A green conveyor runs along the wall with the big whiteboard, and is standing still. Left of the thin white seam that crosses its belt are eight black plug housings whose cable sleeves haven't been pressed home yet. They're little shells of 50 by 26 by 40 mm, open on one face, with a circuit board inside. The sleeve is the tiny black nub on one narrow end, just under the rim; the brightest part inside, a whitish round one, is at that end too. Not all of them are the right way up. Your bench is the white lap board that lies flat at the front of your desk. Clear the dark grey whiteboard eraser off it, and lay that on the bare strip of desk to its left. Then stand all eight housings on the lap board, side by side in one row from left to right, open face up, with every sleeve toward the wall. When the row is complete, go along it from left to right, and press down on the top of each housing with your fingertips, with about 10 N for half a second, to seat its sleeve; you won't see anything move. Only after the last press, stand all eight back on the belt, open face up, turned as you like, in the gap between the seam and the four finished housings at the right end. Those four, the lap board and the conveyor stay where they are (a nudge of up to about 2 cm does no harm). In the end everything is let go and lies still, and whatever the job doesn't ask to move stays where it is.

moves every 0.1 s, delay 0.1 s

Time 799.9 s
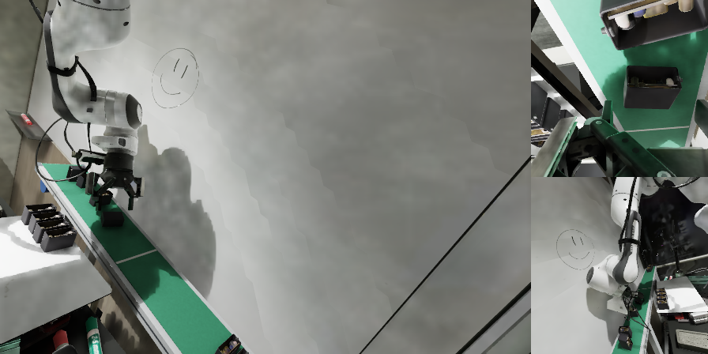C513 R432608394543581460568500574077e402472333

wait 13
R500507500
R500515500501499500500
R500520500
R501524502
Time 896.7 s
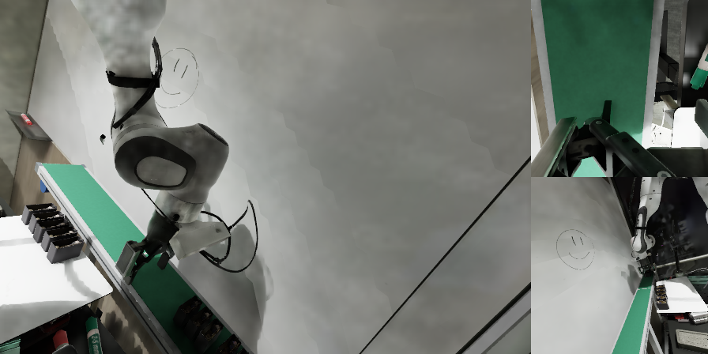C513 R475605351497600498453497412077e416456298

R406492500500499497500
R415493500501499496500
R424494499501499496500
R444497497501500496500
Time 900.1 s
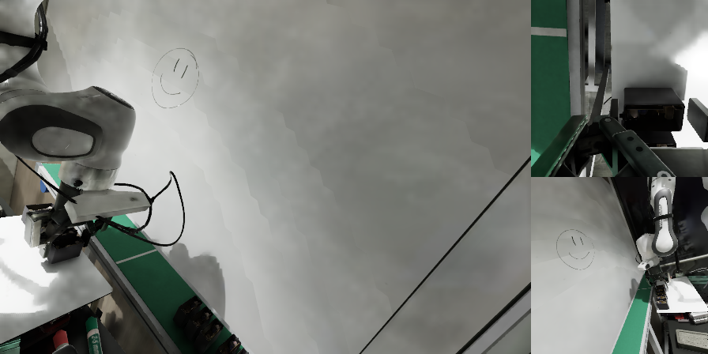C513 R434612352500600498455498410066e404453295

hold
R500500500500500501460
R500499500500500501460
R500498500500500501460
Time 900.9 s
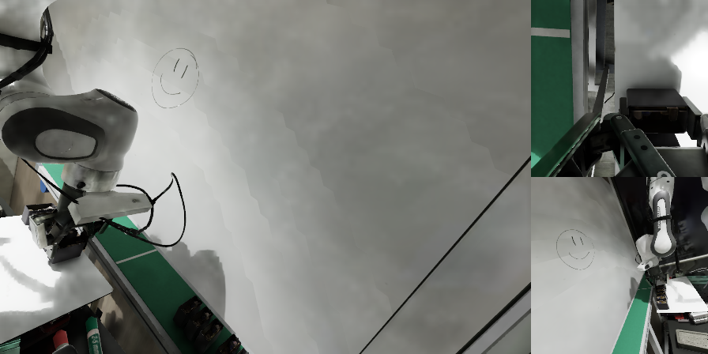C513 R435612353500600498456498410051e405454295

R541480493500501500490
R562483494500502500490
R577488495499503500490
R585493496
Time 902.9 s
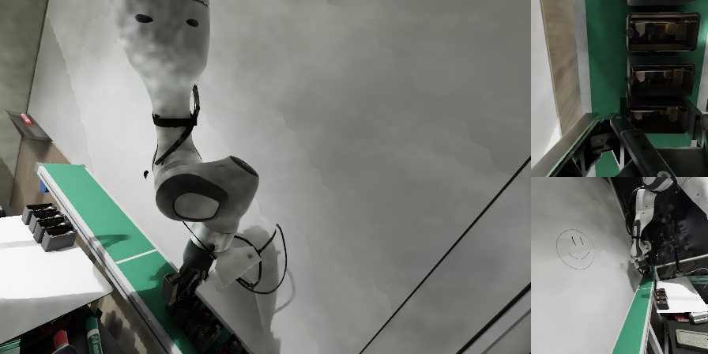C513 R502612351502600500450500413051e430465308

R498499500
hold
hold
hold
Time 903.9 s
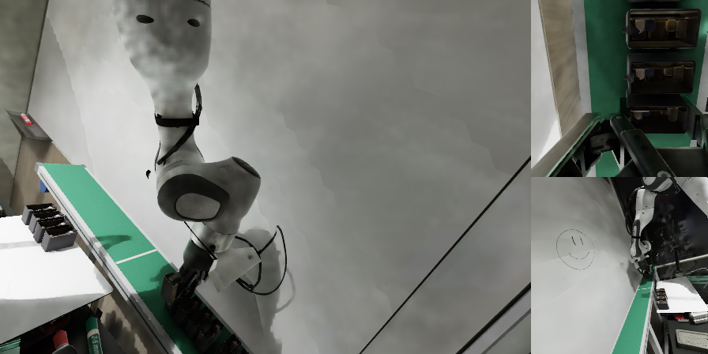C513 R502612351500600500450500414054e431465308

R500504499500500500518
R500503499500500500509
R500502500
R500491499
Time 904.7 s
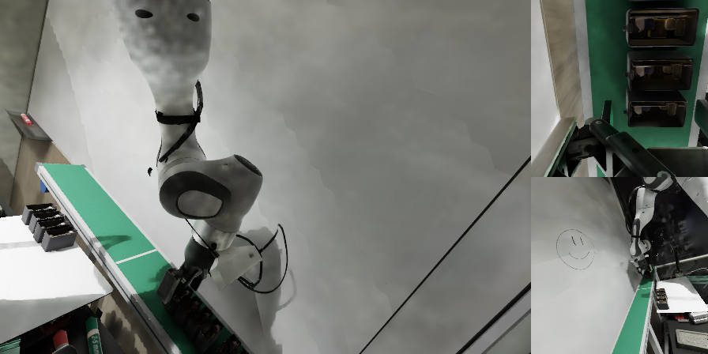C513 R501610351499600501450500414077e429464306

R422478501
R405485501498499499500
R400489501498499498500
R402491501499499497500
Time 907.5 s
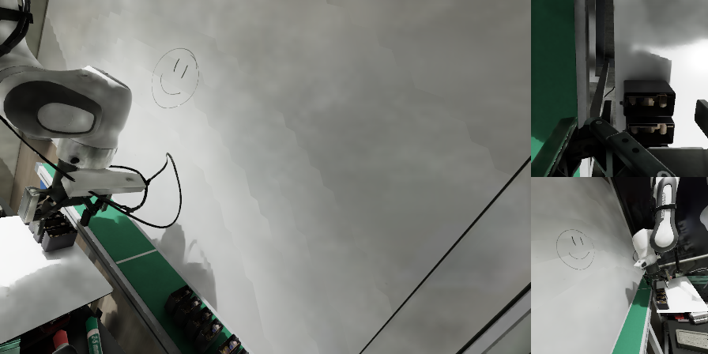C513 R427605357500600498455498411077e399452289

R500509501
R501517502
R501522501
R501525501
R500520500499500501489
R501513501500500501489
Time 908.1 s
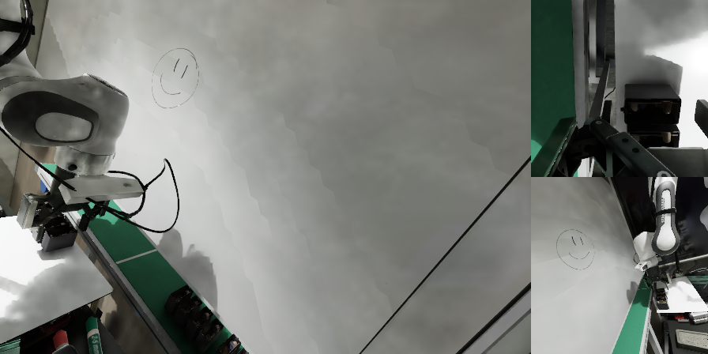C513 R427609357500600498455498411075e401453293

R501507503500500501492
R502504504
R502502504
R502502504
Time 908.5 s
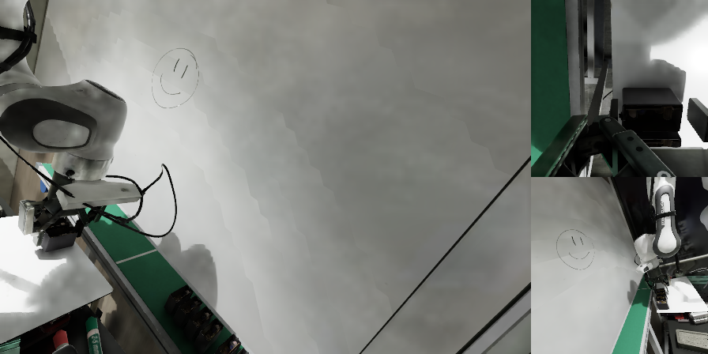C513 R426611357500600498455498411066e402453296

R502502503
R501502502
R501502501
hold
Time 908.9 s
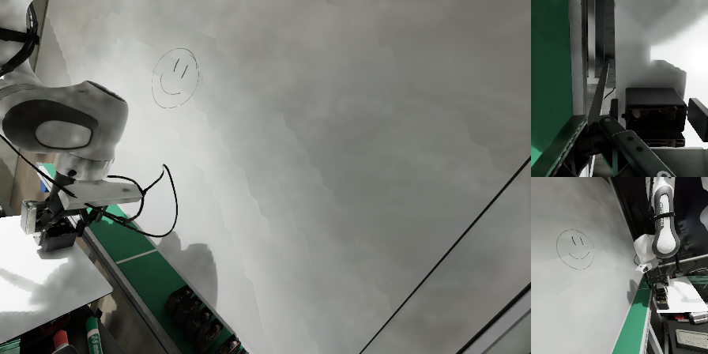C513 R427612357500600498454498411066e403454297

R500500500500500500460
R500499500500500500460
R500499500500500500460
R500498500500500500460
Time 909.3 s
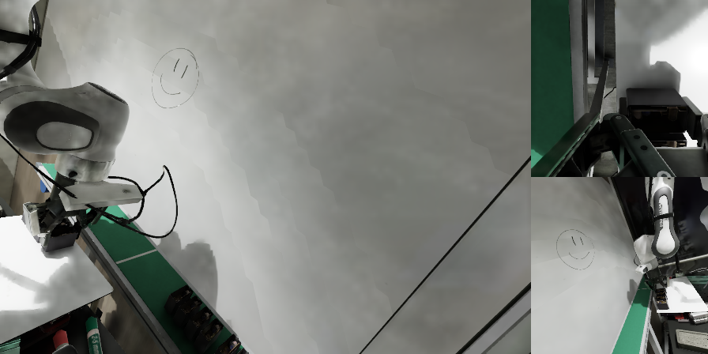C513 R427612358499600498454498411051e403454297

R504492497500500500460
R508485494500500500460
R526482493
R543480492
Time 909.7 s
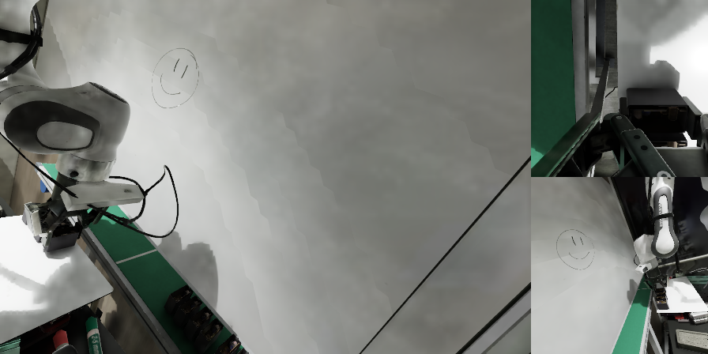C513 R428611358499600498455498411051e403454297

R563483493500502500490
R576488495
R583493496499502500490
R585498498
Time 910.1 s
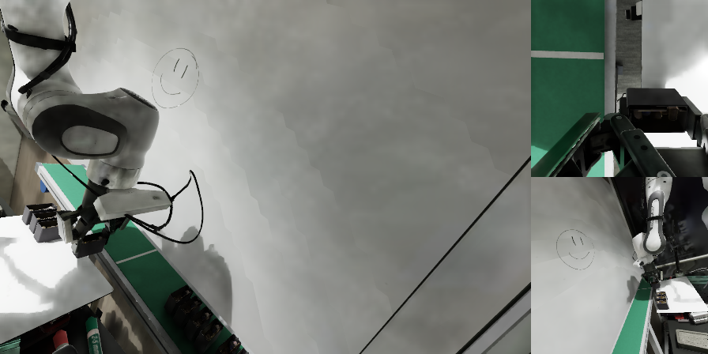C513 R447607356500600501453501412051e406454294

R585502500498502501490
R585505501498502501490
R580507502498502502490
R575509503498501502490
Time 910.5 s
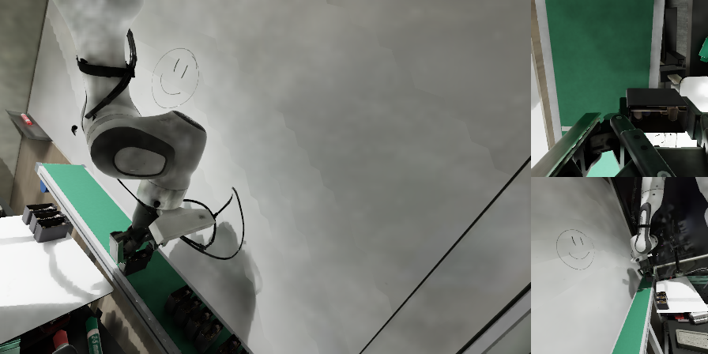C513 R473605355502600502450503413051e415456299

R558513502498501502490
R544517501498500502490
R525518500498500502490
R513517500498500503490
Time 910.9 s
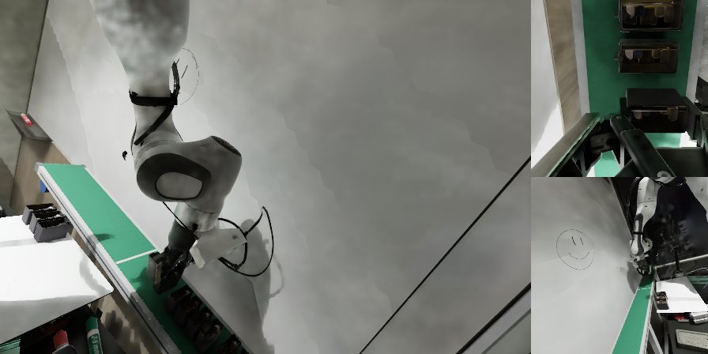C513 R492608355502600502449503414051e424461305

R505510501
R501505502
R499500502
R498498502
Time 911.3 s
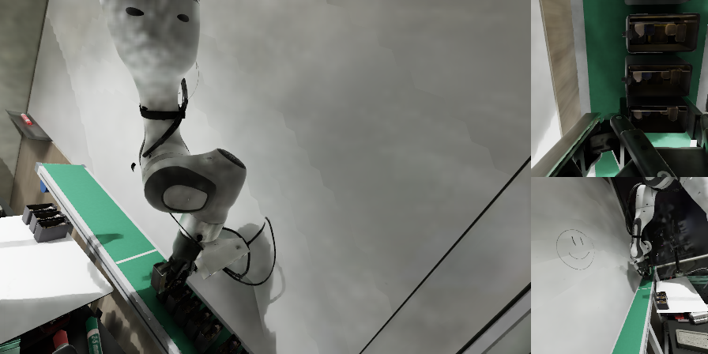C513 R495612355501600500449501414051e428464308

R497498502
R497498501
R497498501
R498498500
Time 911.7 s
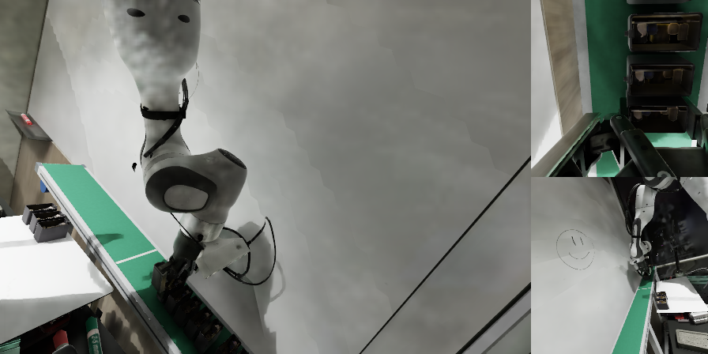C513 R494612355501600500449501414051e428464308

R498499500
hold
hold
hold
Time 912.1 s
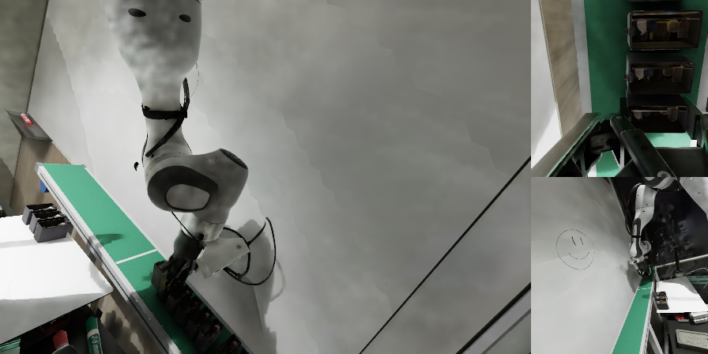C513 R494612355500600500449500414051e428464308

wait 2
R500501500
R500504500
R500504500500500500527
R500504500500500499527
R500504500500500499527
R500504500500500499518
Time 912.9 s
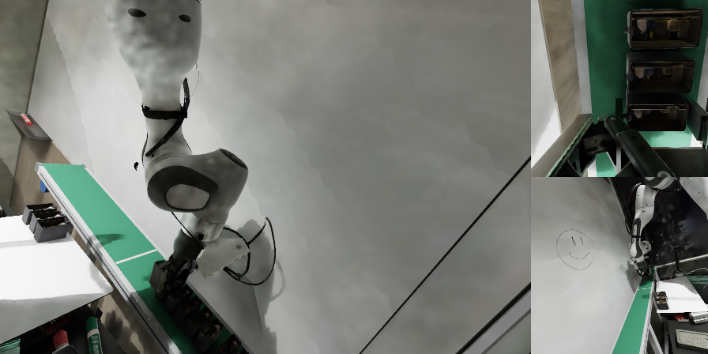C513 R494612355499600500449500414068e428464308

R500504500500500499509
R500503500
R499492499
R499482498
R485474498
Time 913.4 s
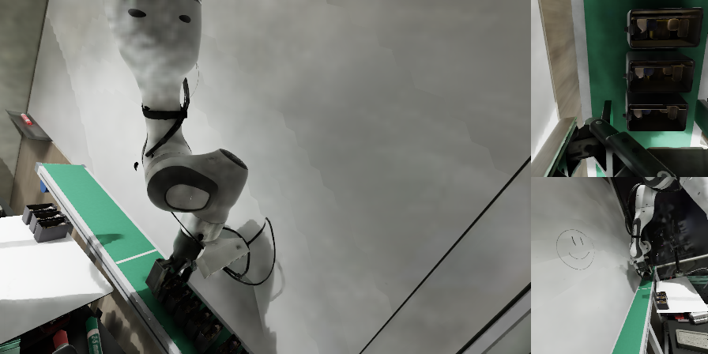C513 R494612355500600500449500414077e427463307

R471469498
R443473498498499500500
R421478499
R407485500498498500500
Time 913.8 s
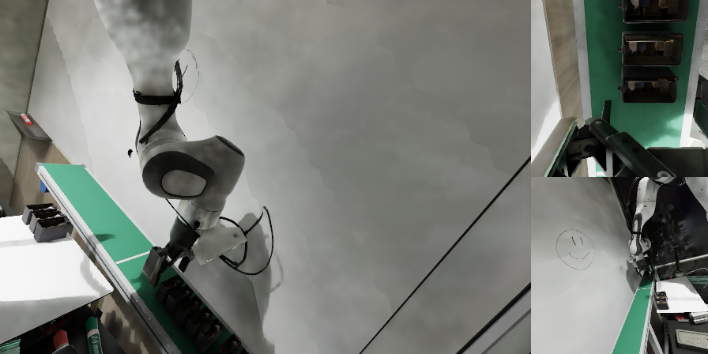C513 R487607357499600501450500413077e422460304

R402489499498498499500
R404491498499498498500
R407491498499498497500
R409492499500499497500
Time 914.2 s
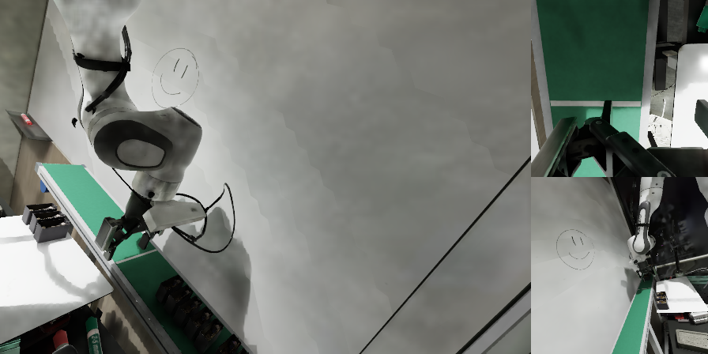C513 R458605359497600498453497412077e411455298

R411492500500499497500
R420493500501499497500
R428494500501499497500
R447498500502501497500
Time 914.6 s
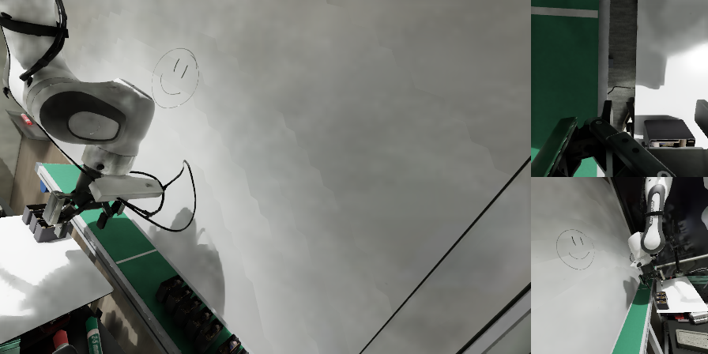C513 R431605360497600496455495411077e402453293

R463502500502502498500
R480502499503502499500
R491501499502502499500
R496499500502502499500
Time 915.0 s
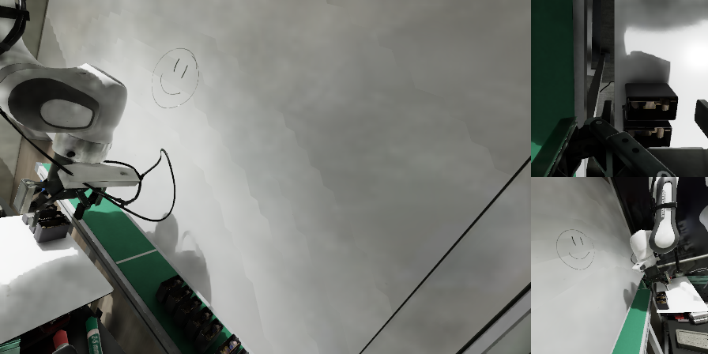C513 R420606360499600496456496410077e398452291

R497498501502502499500
R497498501502502499500
R497498501502502499500
R497498501
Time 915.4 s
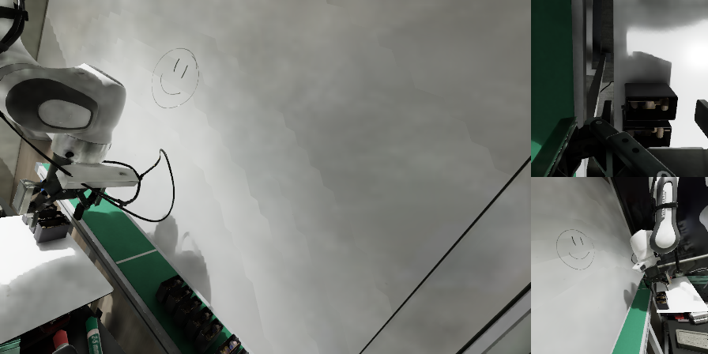C513 R420606360499600497456496410077e398452291

R498498500
R499498500
hold
hold
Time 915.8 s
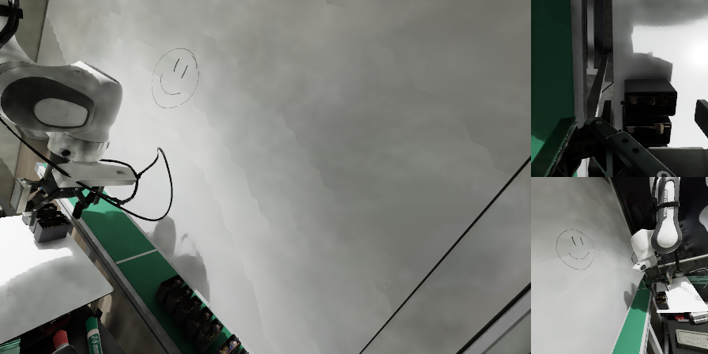C513 R419605361499600498455498411077e398452291

hold
hold
hold
hold
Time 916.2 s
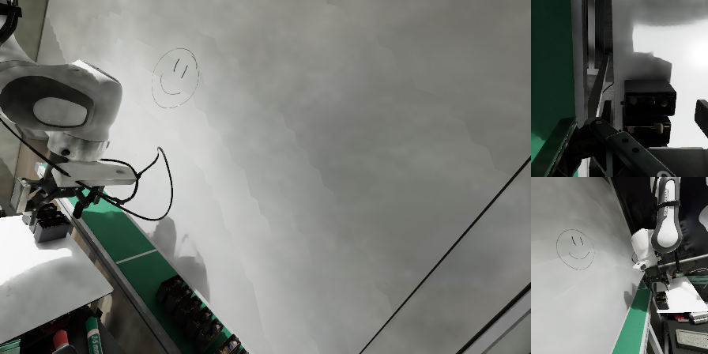C513 R419605361499600498454498411077e398452290

hold
R500509500
R501516501
R501522501
R501525501
R501521501499500500489
R501515502499500500489
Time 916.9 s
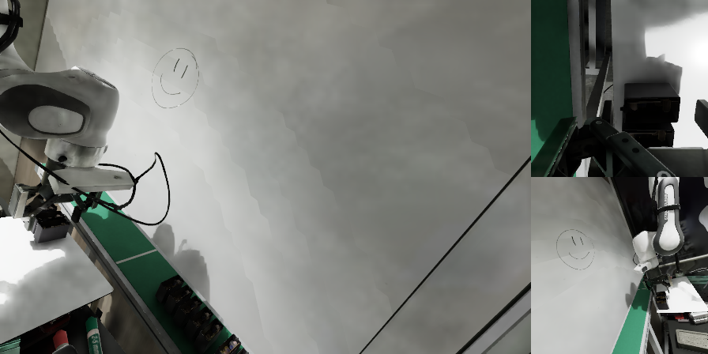C513 R419609360499600499454499411075e399453294

R502509502499500500492
R502505503
R502503504
R502503504
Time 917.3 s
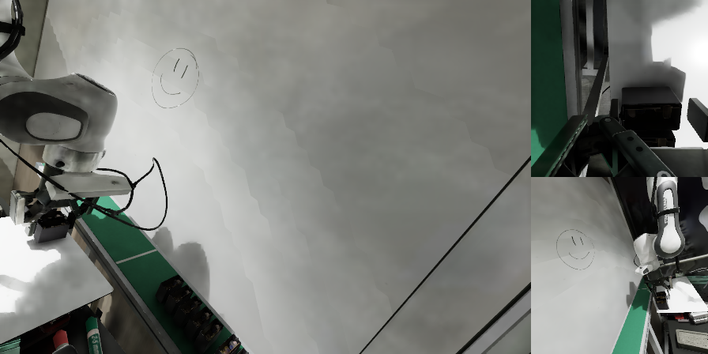C513 R419611360499600498454498411066e401453297

R502503504
R502503503
R502503502
R502502501
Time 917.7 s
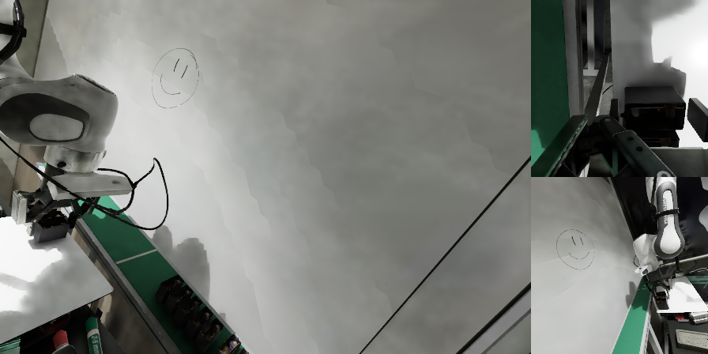C513 R419612361499600498454498411066e401454298

R502500500500500500460
R501499500500500500460
R501498499500500500460
R501498499500500500460
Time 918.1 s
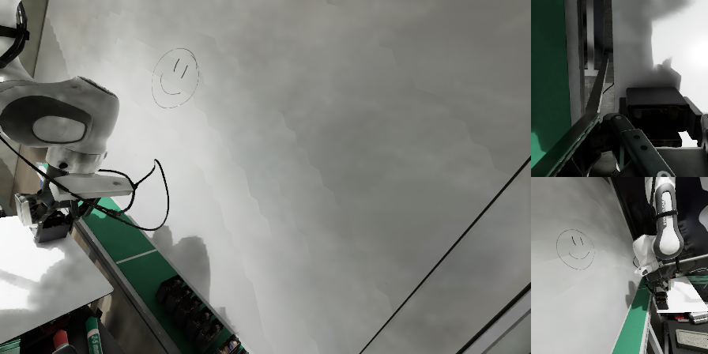C513 R419612361499600498454498411051e402454299

R505491496500500500460
R508484494500500500460
R526481493
R542480492
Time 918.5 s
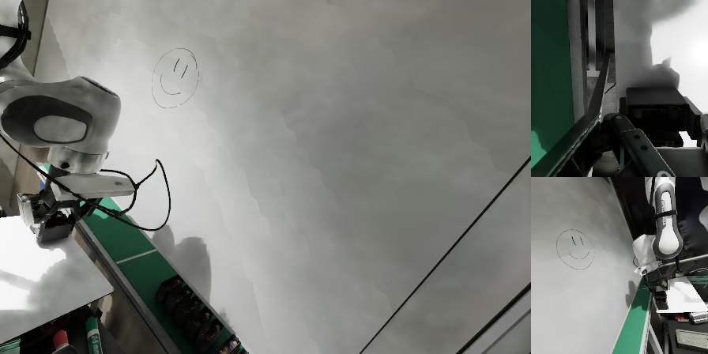C513 R421611361499600498453498412051e402454298

R562484494500500500490
R575488496
R581493498
R583497500499499501490
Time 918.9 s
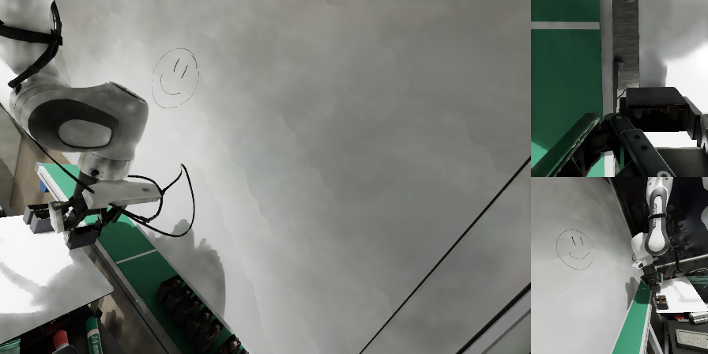C513 R439607360501600500451501413051e405453295

R583502502
R583504504498499501490
R578507505
R573508506498499502490
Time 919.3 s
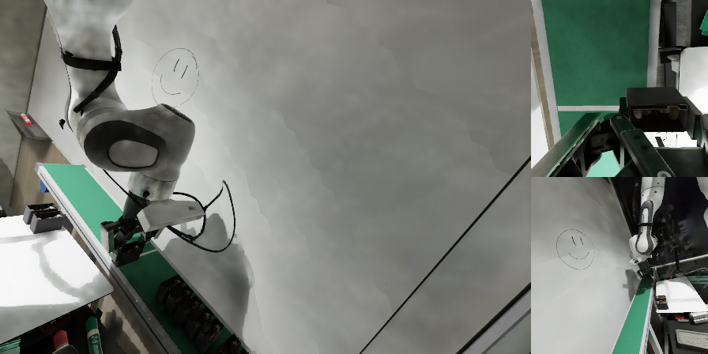C513 R466605359502600501449502414051e413456299

R556513505499499503490
R541517504499499504490
R522518504500498504490
R509517504500498504490
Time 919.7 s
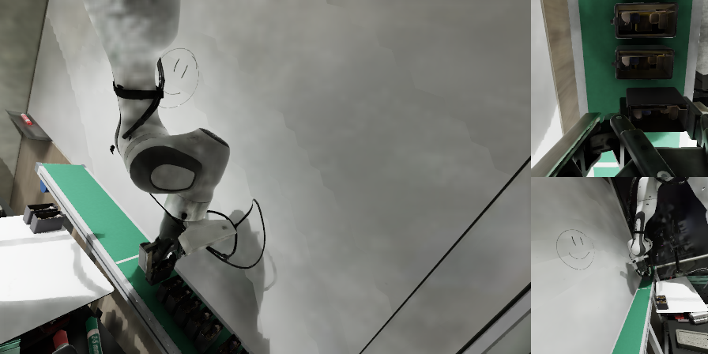C513 R485608358503600500448502415051e422460305

R500511506500498504490
R496505507501498503490
R495501507501499503490
R495499507502499502490
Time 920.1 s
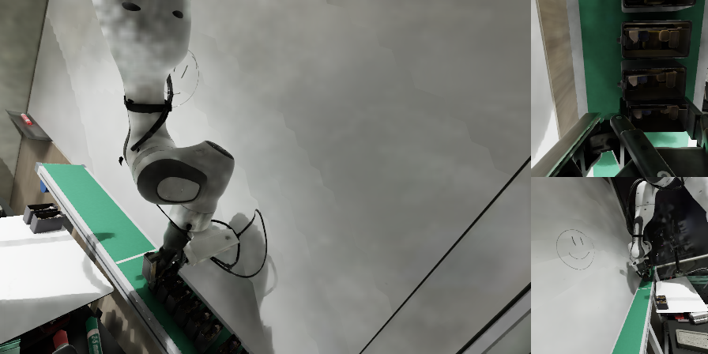C513 R488612358502600498448500414051e425463308

R494498507502499502490
R494498507502499502490
R494498506
R496498504
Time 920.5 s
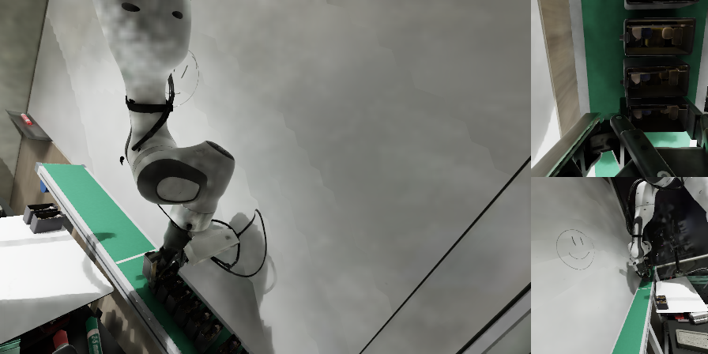C513 R487612359501600499449500414051e425463308

R497499502
R498499500
R498499500
R498499499
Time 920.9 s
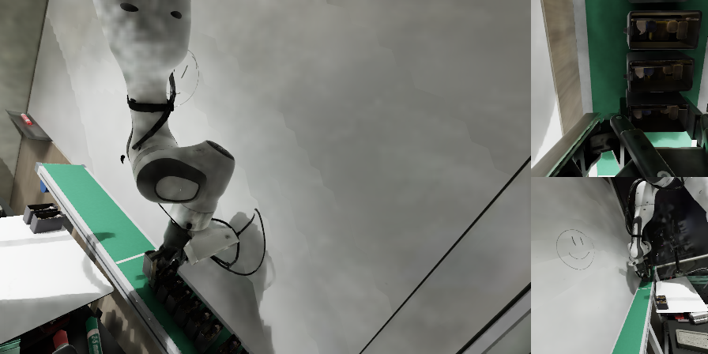C513 R487612360501600500449501414051e425463308

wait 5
R500501500
R500503500
R500504500500500500527
R500504500500500500527
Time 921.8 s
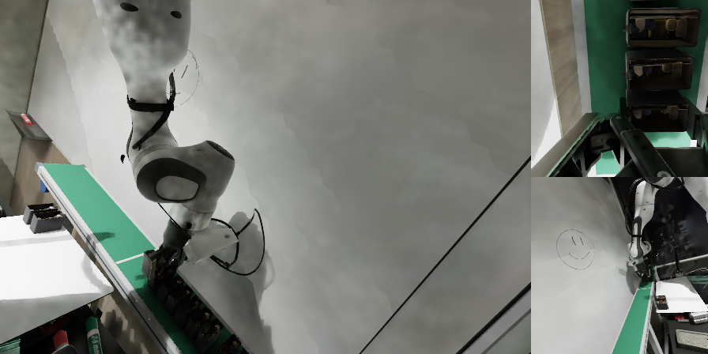C513 R486612360500600500449500414051e425463308

R500504500500500500527
R500504500500500500518
R500503500500500500509
R500502500
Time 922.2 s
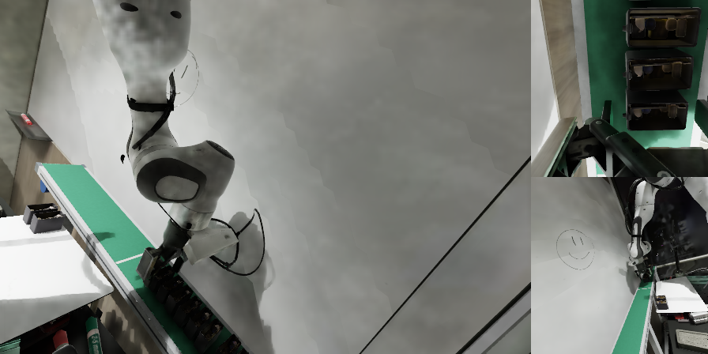C513 R486612360500600500449500414077e425463308

R499492499
R498482498
R485475499
R472469499
R446474500499500500500
